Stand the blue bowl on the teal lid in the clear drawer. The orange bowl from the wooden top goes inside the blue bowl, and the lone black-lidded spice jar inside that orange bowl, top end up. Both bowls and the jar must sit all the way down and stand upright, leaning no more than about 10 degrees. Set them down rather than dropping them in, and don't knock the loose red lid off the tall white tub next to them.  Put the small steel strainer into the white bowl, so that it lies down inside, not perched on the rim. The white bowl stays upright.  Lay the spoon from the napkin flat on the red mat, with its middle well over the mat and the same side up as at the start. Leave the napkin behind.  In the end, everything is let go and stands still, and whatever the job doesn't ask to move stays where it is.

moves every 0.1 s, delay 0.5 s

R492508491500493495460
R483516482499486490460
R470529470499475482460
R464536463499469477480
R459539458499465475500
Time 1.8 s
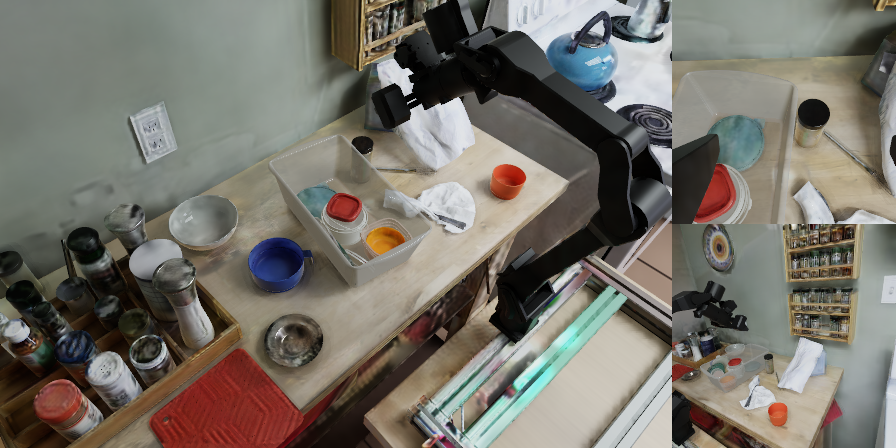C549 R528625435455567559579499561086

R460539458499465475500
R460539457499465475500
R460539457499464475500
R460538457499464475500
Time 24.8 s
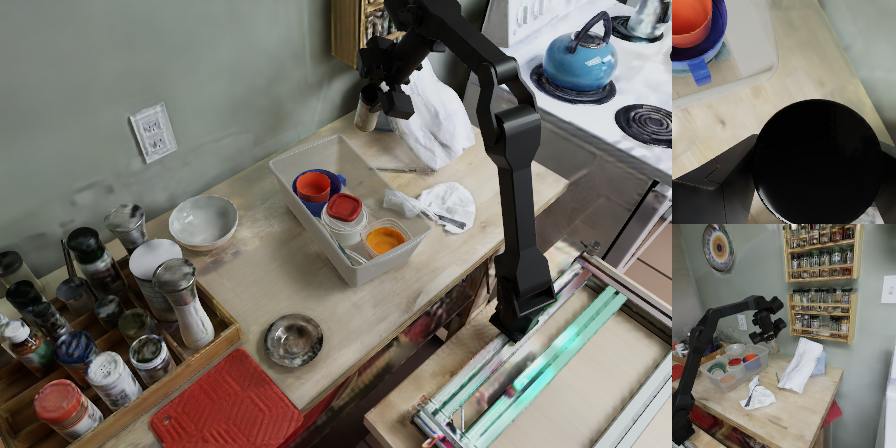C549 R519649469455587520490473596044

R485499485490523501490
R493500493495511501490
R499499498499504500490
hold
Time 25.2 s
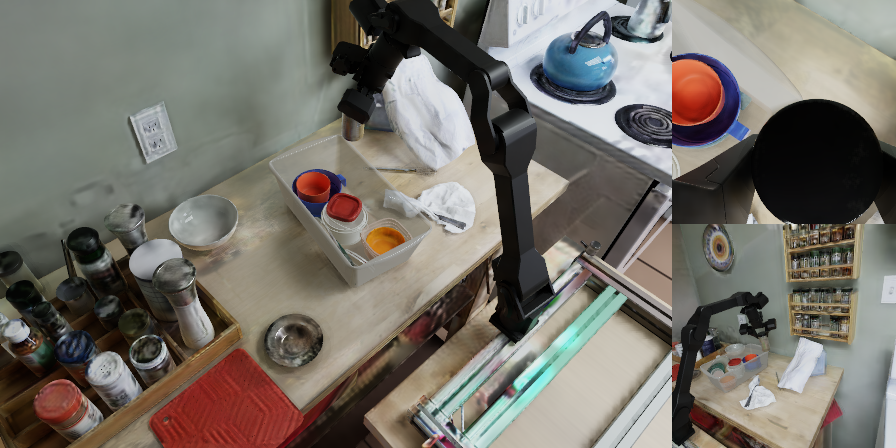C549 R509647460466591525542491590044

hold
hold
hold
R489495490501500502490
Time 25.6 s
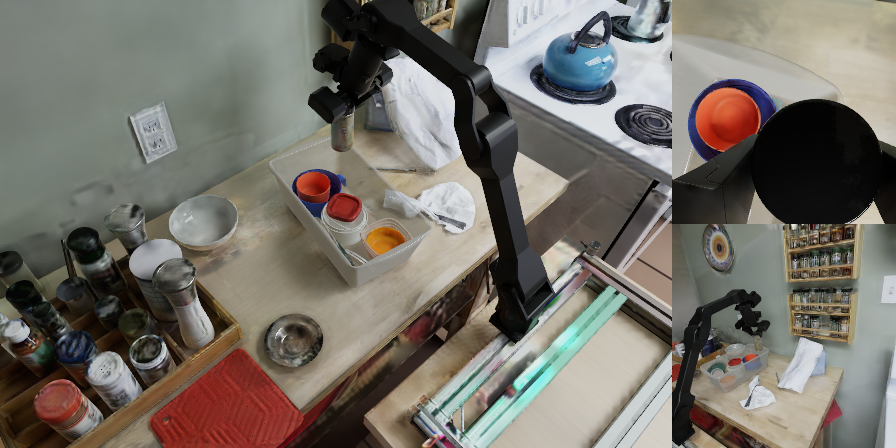C549 R504647455473593524566500575044

R478491479502500504490
R467490470502500505490
R464489467503501505490
R472509476501501502490
R480527486499500499490
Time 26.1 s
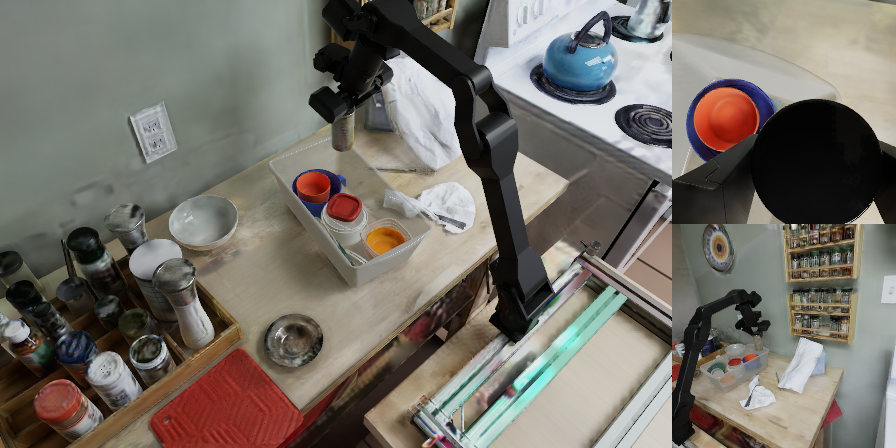C549 R504647455473593524565500576044

R492545501497500496490
R498553506497500495490
R500553506498500496490
R499550504
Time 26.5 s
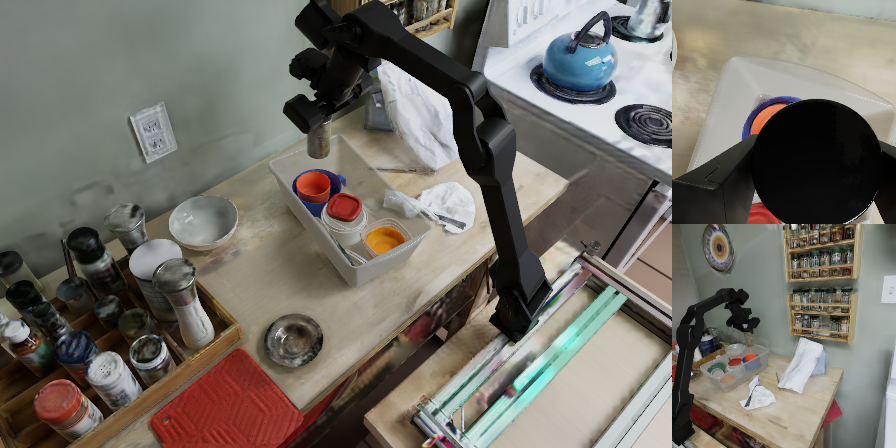C549 R491643443467590527566501575044

R499534501
R499520501
R500508501
hold
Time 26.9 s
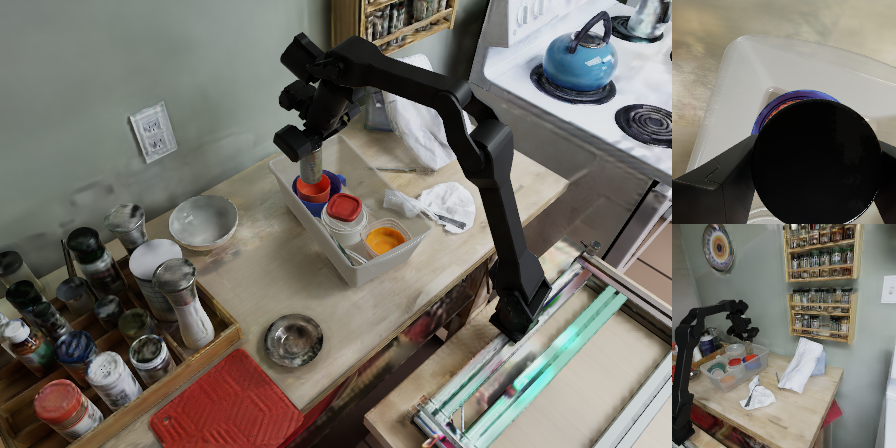C549 R488661442472593525566500575044

hold
hold
hold
R500500499500500500523
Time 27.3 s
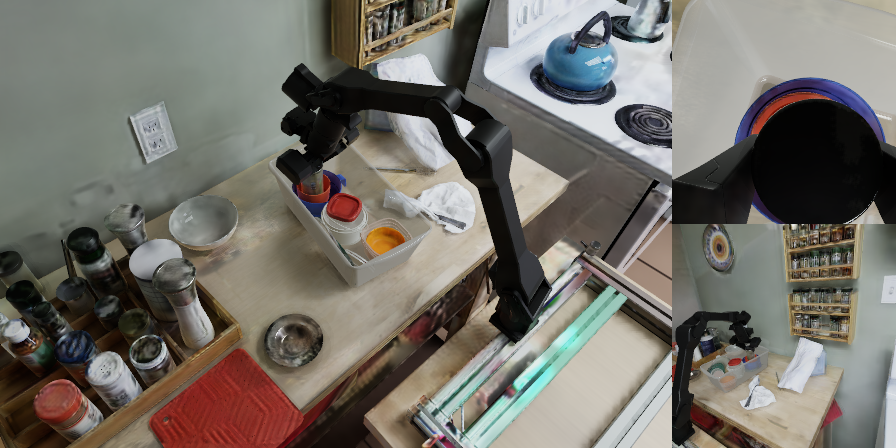C549 R488673443473593524566500575044

R500499499500500500523
R502489499500500500516
R504481497
R505472496
R506469497
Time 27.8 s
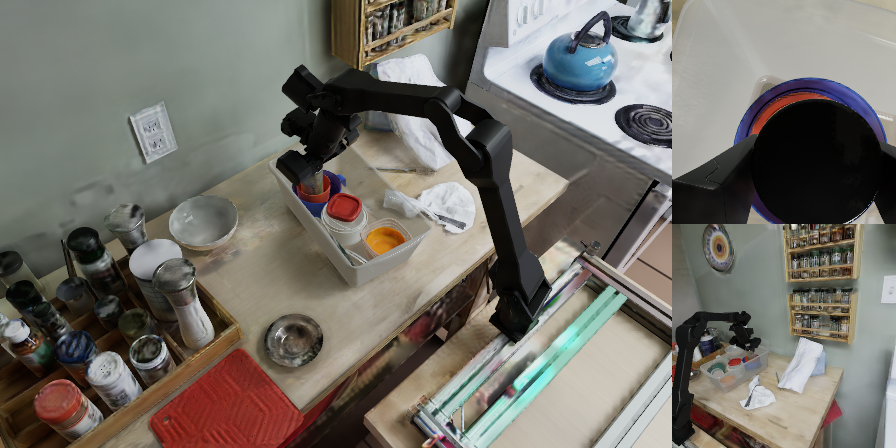C549 R488674443473593524566500575047

R506474482503492498500
R507480468507485497500
R505492447511475494500
R505500434513469493500
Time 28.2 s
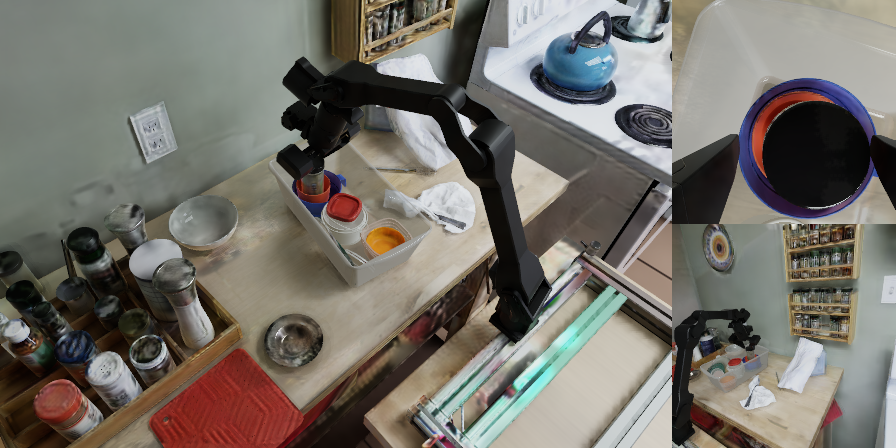C549 R489668442472593524566500575065

R505507427513467493500
R505510427513467493500
R504512428514468493500
R504513429514468493500
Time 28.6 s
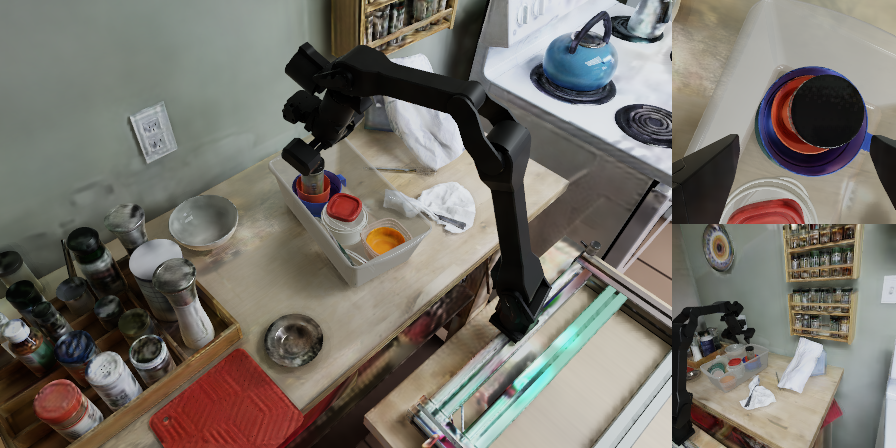C549 R491658433471592526554493584065

R503515429514468493500
R504516429513469493500
R504518429513469494500
R504520430513469494500
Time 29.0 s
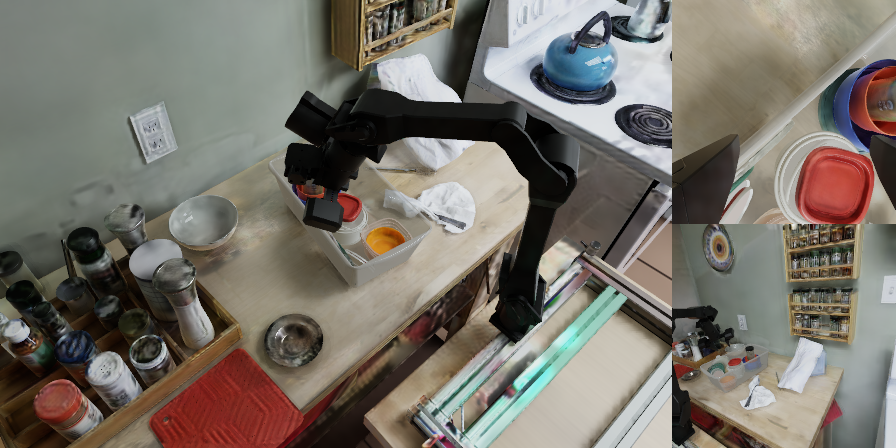C549 R493660404467590528510474596065

R503526434513471494500
R503532437512472494500
R502534459508481496500
R501532478504490498500
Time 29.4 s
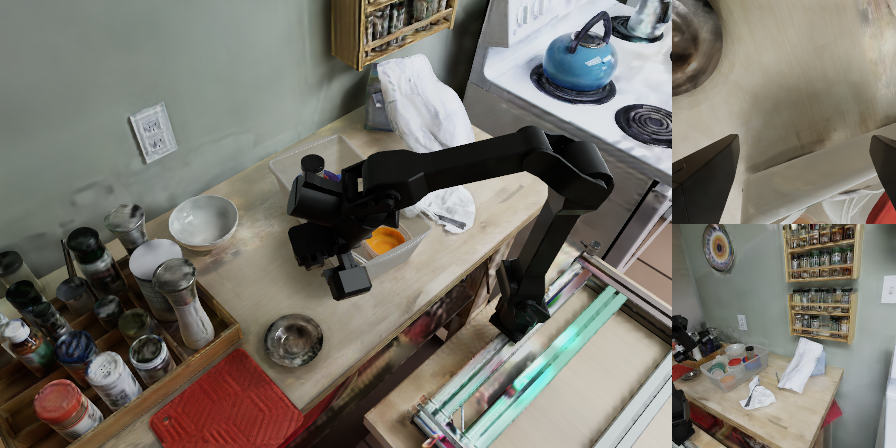C549 R494665376462588528465458584065

R501519494502497499500
R501507497
R500500500
hold
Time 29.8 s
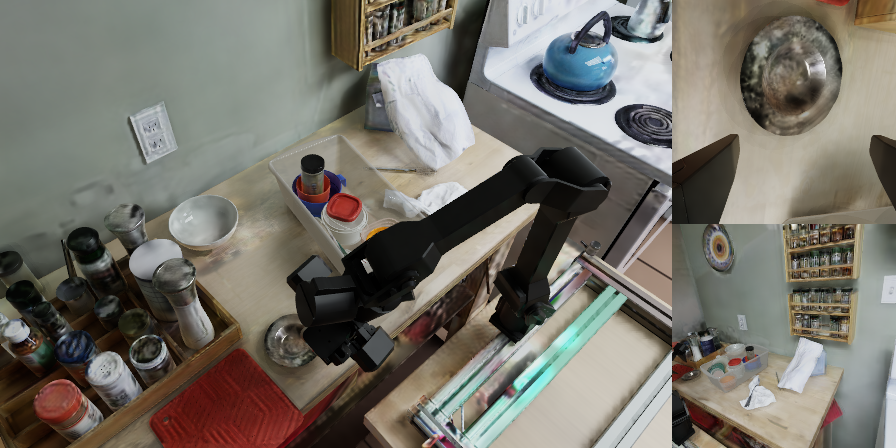C549 R495676350458587526432451555065

R498504502499502500466
R496509503498503501466
R495512504498504501480
R495513503498503500500
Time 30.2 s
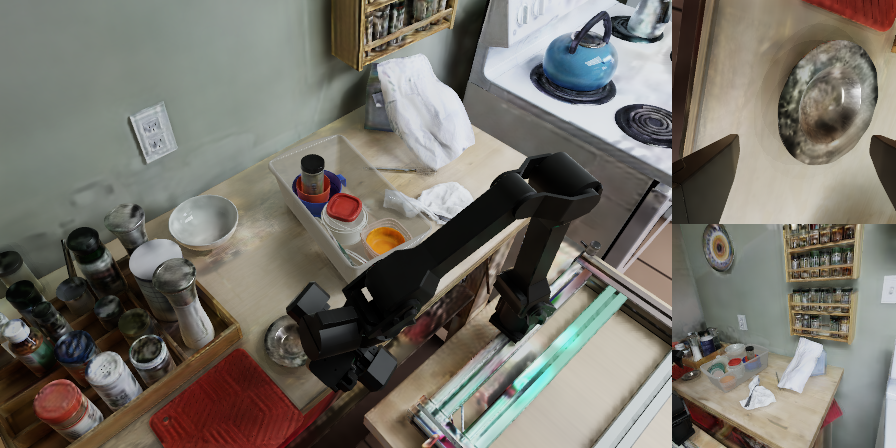C549 R495683347458587526428450549065

R495514504499502500505
R494514504
R493515504
R493516504
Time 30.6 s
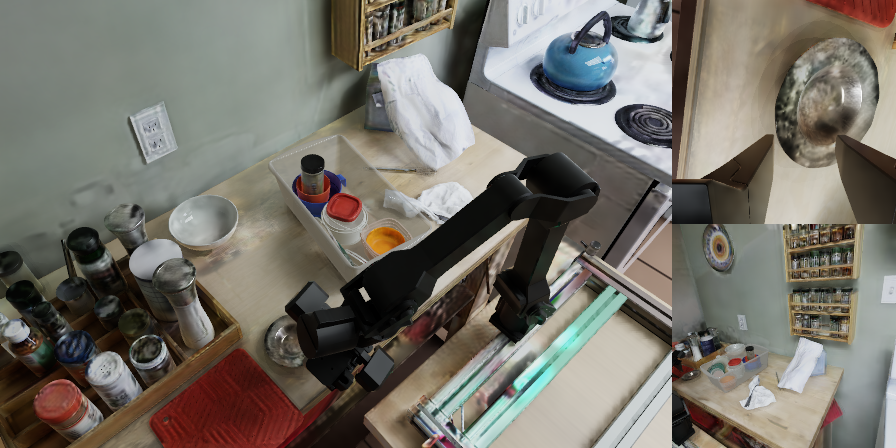C549 R494684348458587526430450552029

R493515504
R494514504
R497508503
R499503501
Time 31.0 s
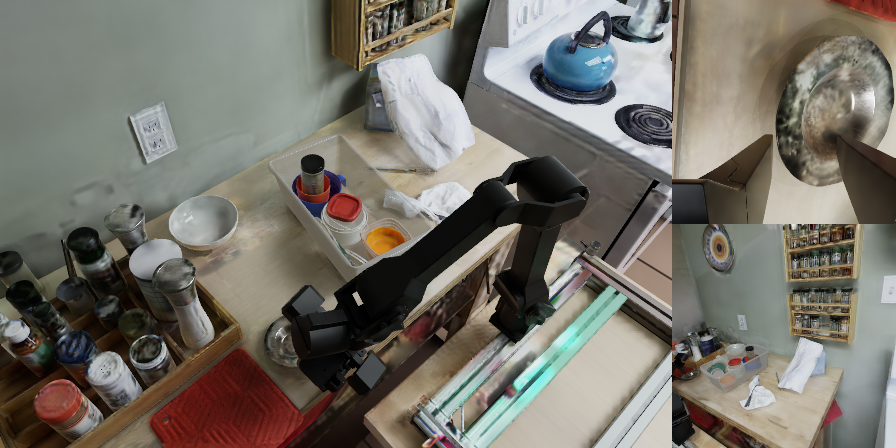C549 R492690349458587526432451555032

hold
hold
hold
hold
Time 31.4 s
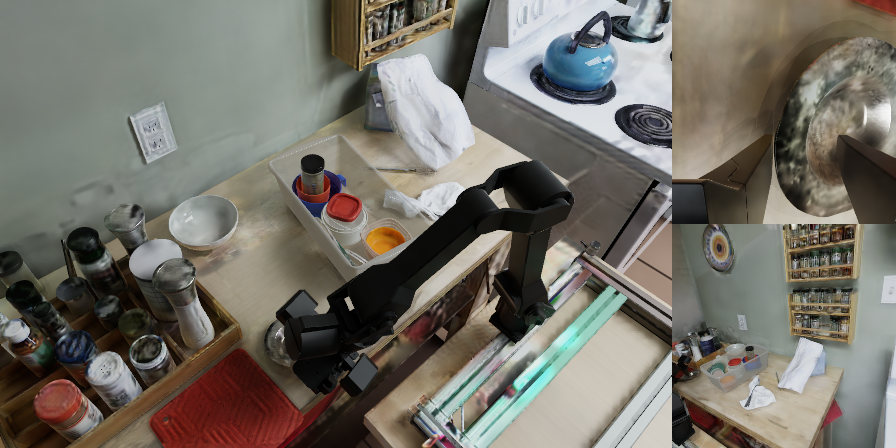C549 R489695351458587526432451555032

R500500499500500500468
R501500500500500500468
R500500500500500500482
R500501500500500500487
R500500501500501500487
R500500500500500500487
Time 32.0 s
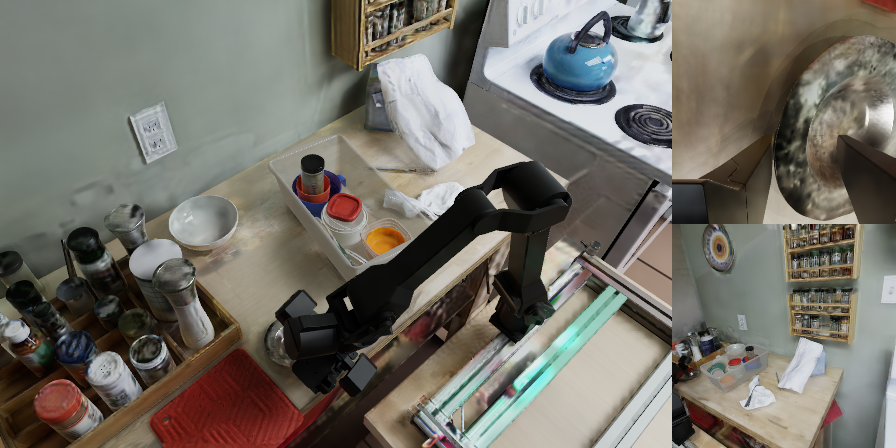C549 R489696351458587526432451555025

R501490499
R503480500
R501464501
R498455504500500501490
R488452520502498502494
R479452535503496504495
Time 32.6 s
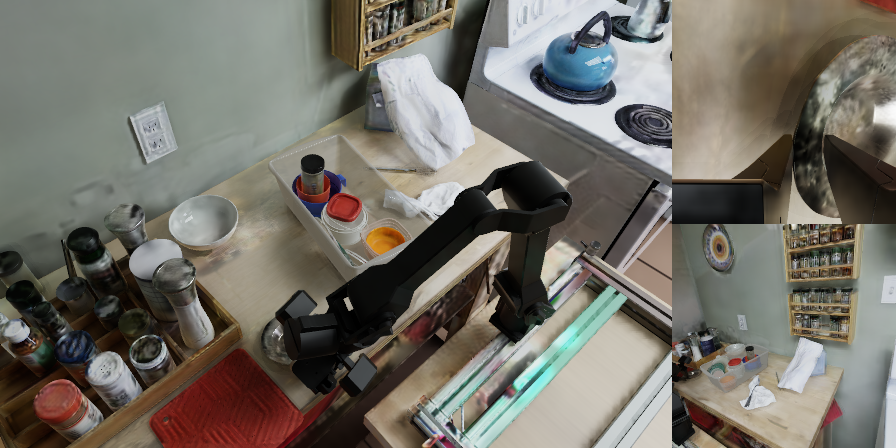C549 R489695351458587526432451554013

R470464549504494505495
R465476555505493505495
R463488559505493505495
R462494560505493506495
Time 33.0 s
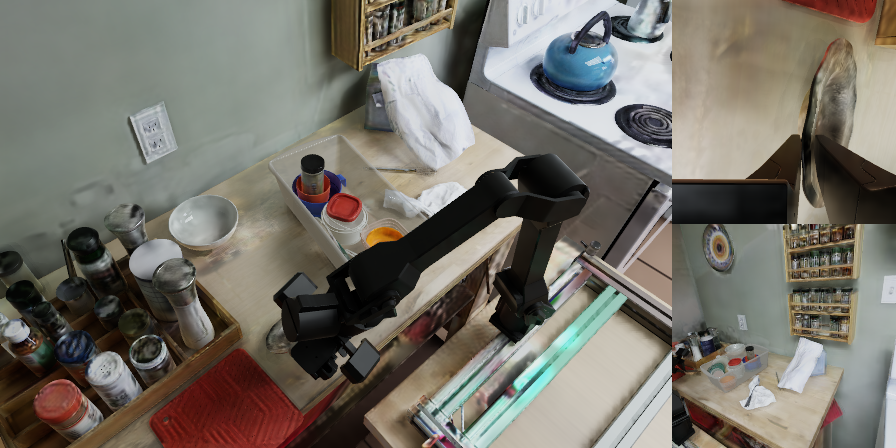C549 R489681352458587526432451554005

R462497560505493506495
R462498560505493506495
R463498558505493505495
R463498556505493505495
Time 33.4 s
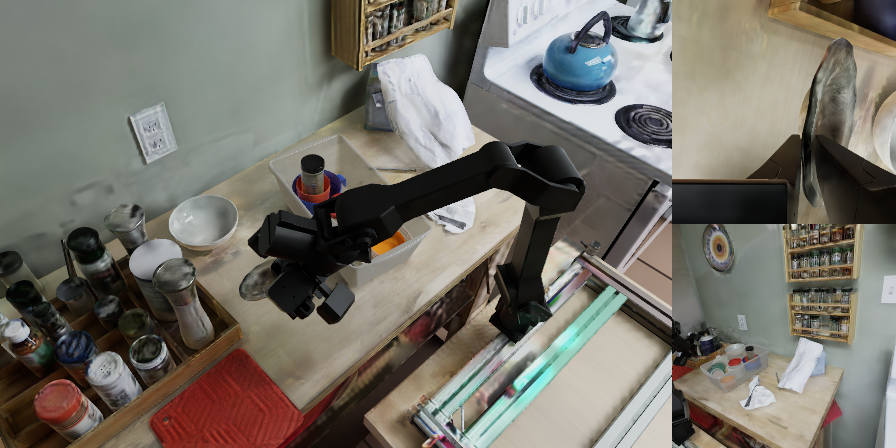C549 R477669372451583526431445546005

R472499545504495504495
R479498532503496503495
R489499515501498502495
R496499505
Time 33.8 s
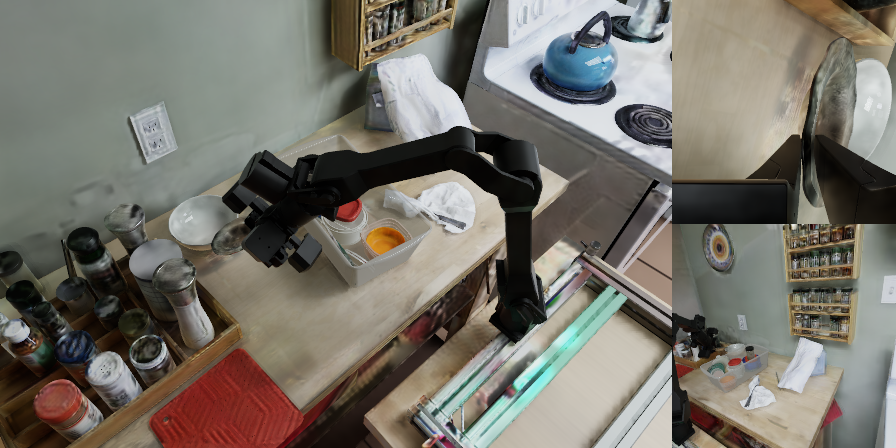C549 R462670396443578526431438536005

hold
hold
hold
hold
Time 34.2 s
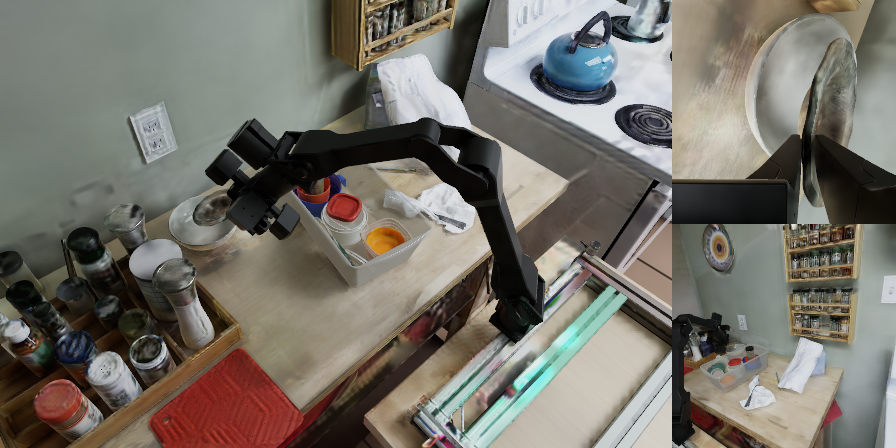C549 R452670412438574525432433529005

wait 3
R490505503500499501495
R481510506500498502495
R477519508500497503495
R477524509500497503495
R484527506
R492527503
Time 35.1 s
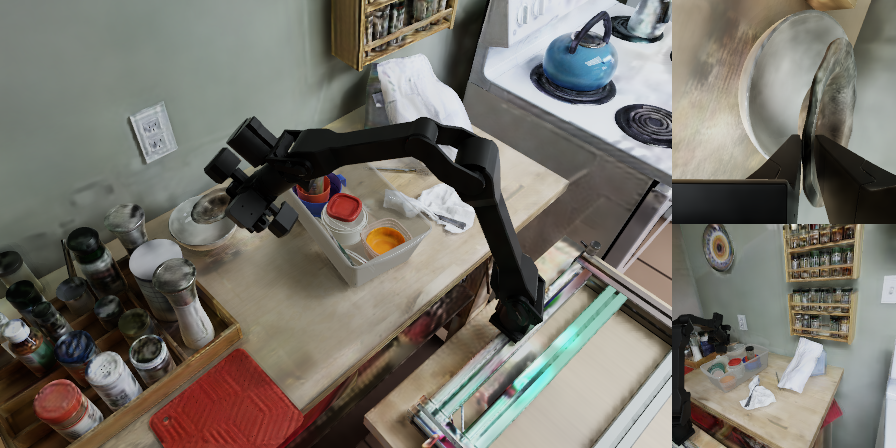C549 R451670413437574524432433529005

R496520500
R497514500
R499506500
hold
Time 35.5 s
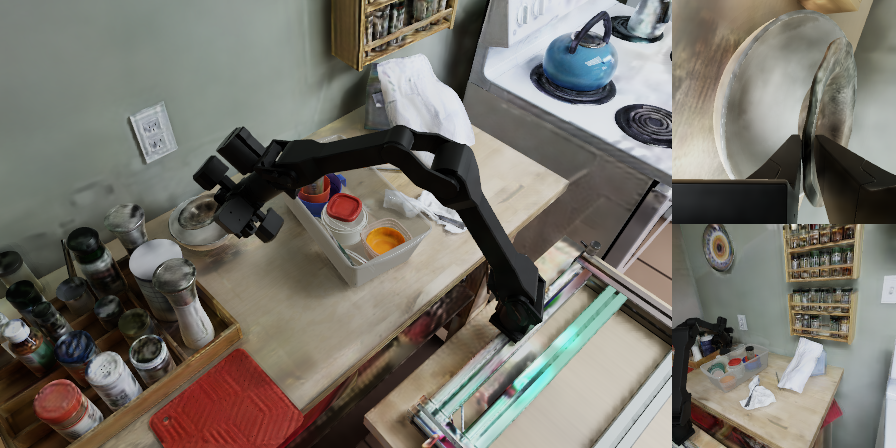C549 R443679416434572522433430527005

hold
hold
hold
R500500500500500500515
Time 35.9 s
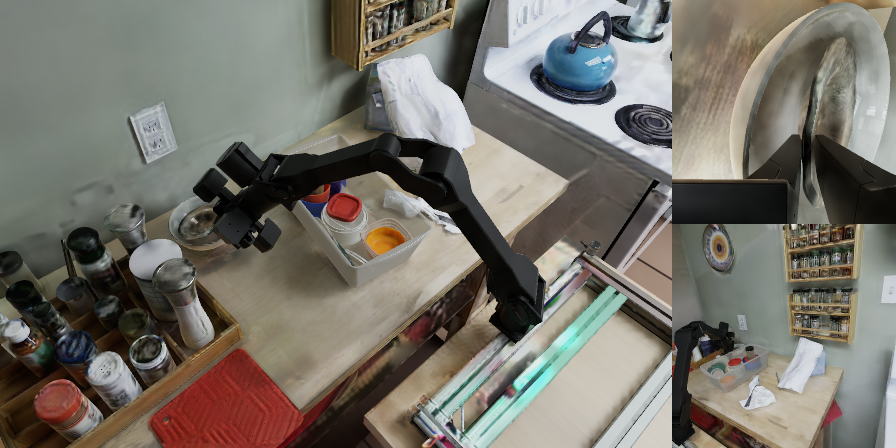C549 R442686416434572522434430527005

R500499500500500500515
R501493500500500500513
R502486500
R503478500
R503472500
R514461501498504499500
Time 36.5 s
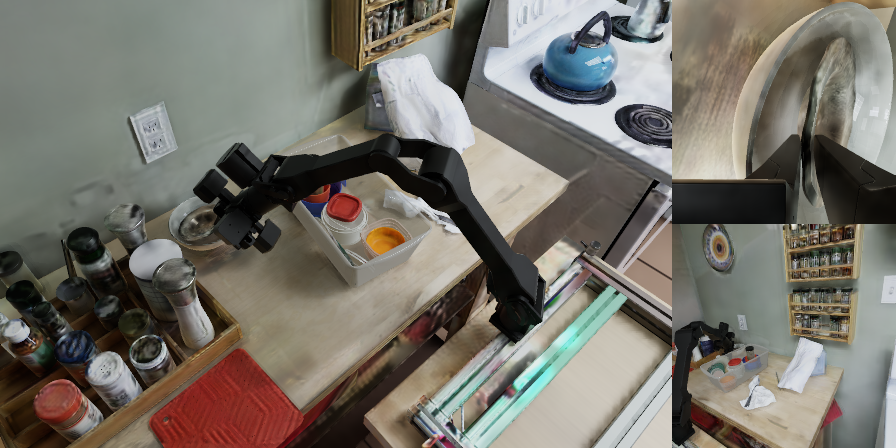C549 R442686416434572522434430527014

R524452503496508499500
R542457506491516498500
R555465508488521497500
R564478508486524496500
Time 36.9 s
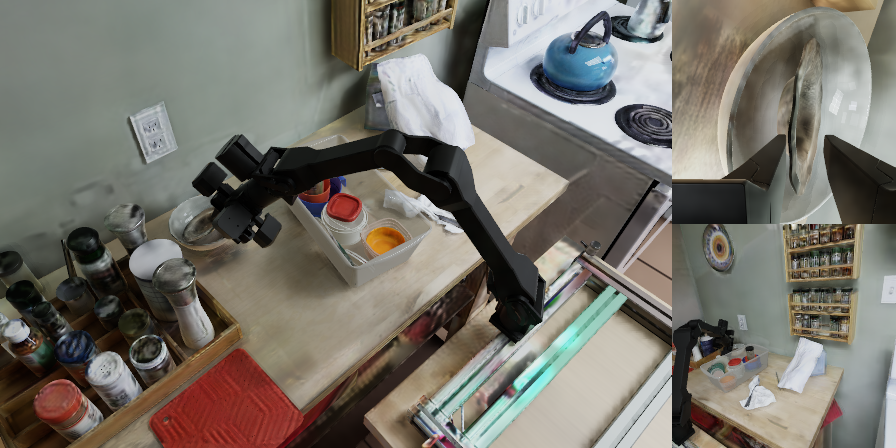C549 R442680416434572522434430527019

R567485508486525495500
R568491509486525495500
R568493509486525496500
R570496509486526496500
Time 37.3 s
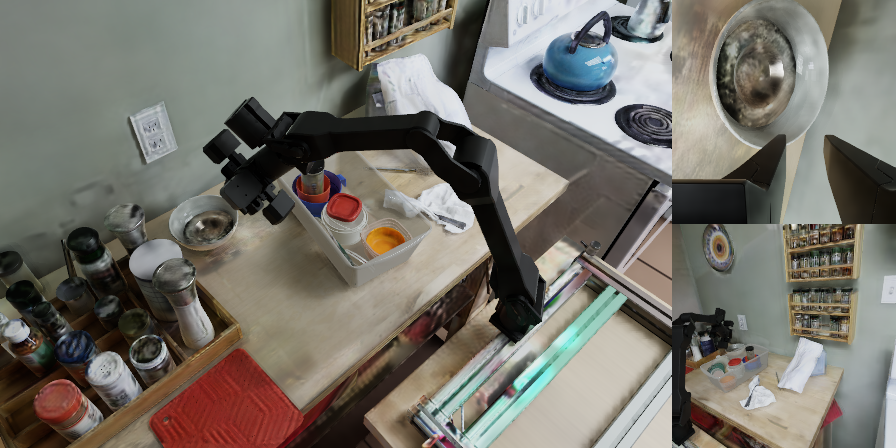C549 R454663418439575525437434542019

R569498508486526496500
R569501509485526496500
R569503508485526496500
R569505508486526496500
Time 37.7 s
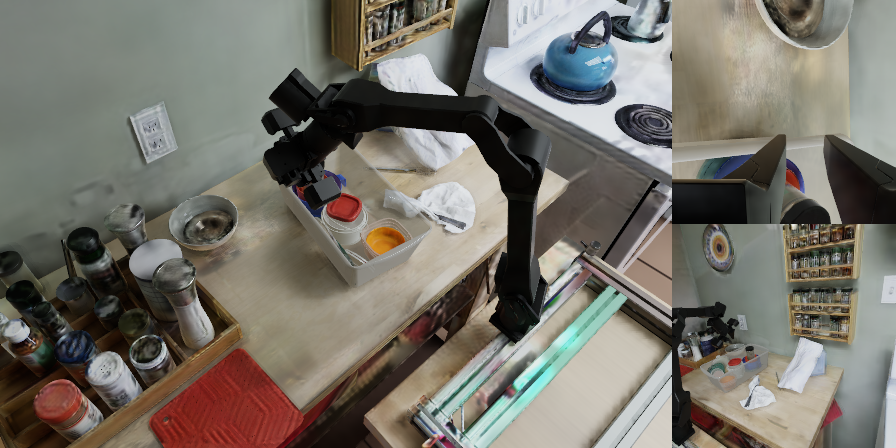C549 R480655421453583530454448572019

R569507508486526495500
R568512508486525496500
R567516508486525496500
R563526507487524496500
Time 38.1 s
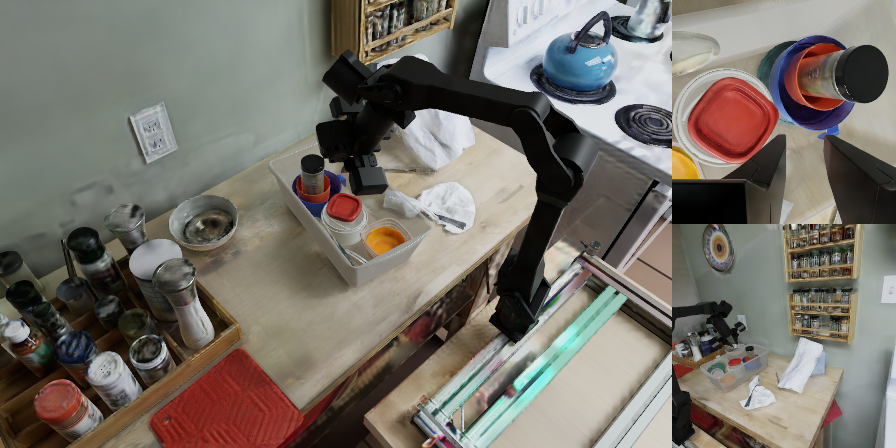C549 R508654424470591528483466592019

R560533507487523496500
R548544505489518497500
R536552505492514498500
R519547503495507498500
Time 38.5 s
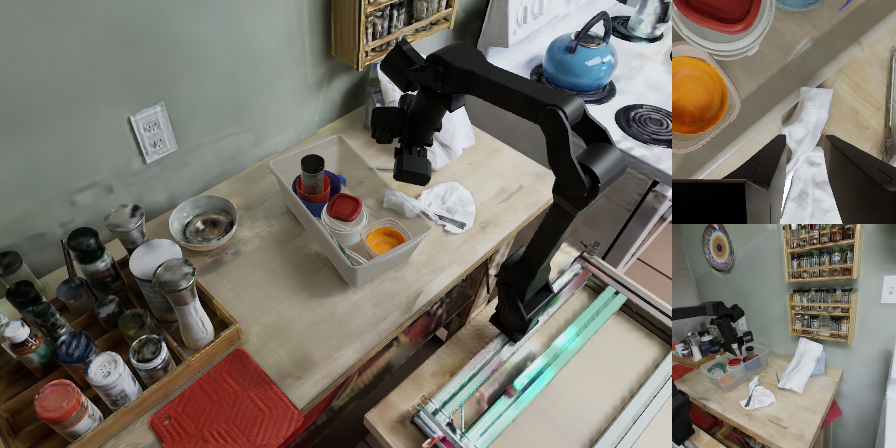C549 R536657428484597519516484597019

R508536502498503499500
R501518500
R501506500
hold
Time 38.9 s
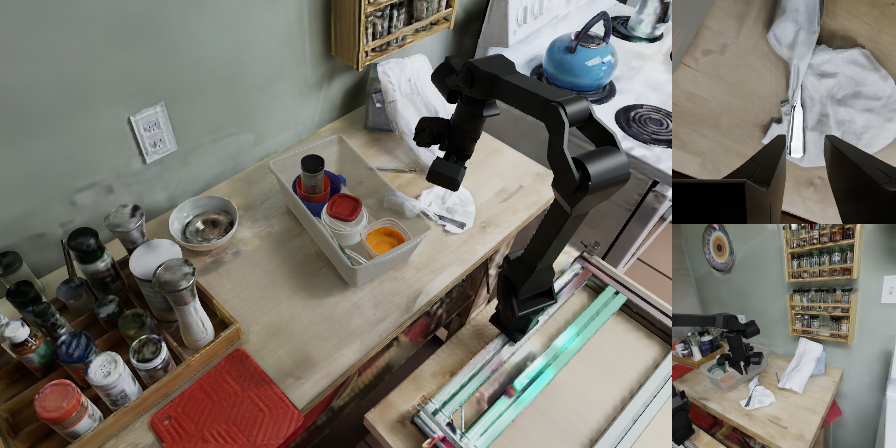C549 R558671430492599507544498590019

hold
hold
hold
R500514499500497500505
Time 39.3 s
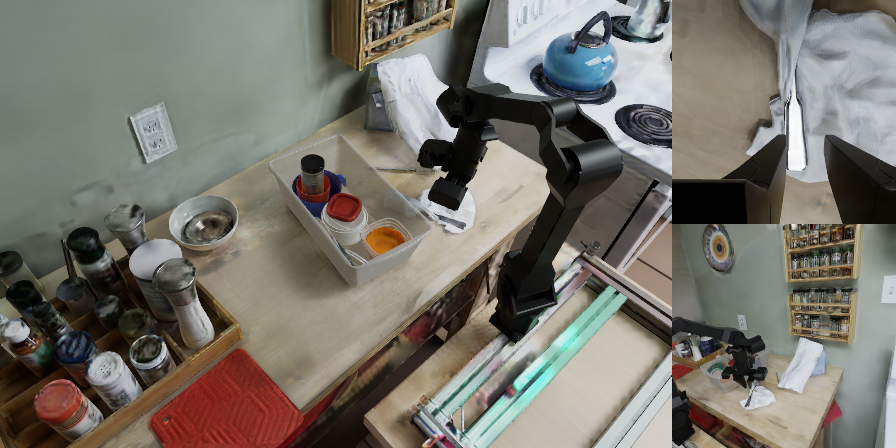C549 R561683430493600504548499588019

R499527499500494500505
R500531498500495500500
R500526499
R499521500
R500518500
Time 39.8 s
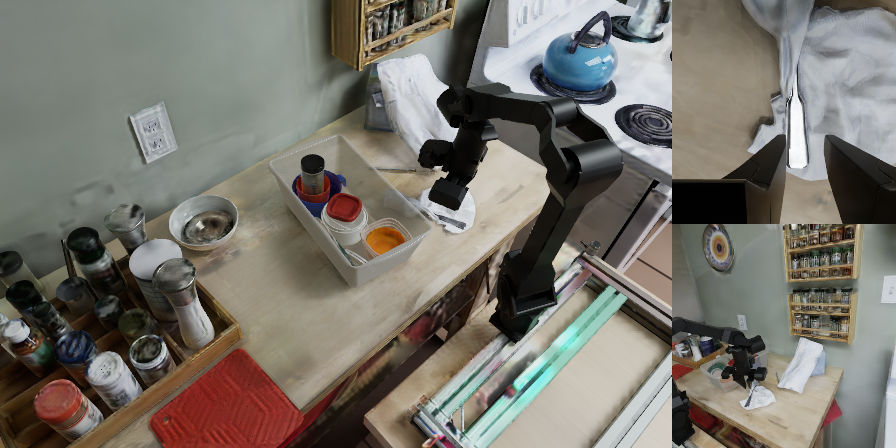C549 R561683430494600504548500588019

R500510499
R500504499
hold
hold
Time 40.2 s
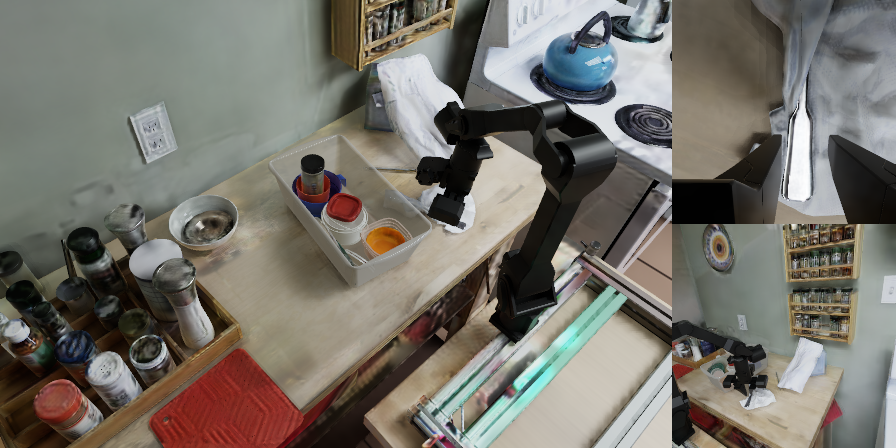C549 R561694430493600504542499591023

hold
hold
hold
R500500499500500500477
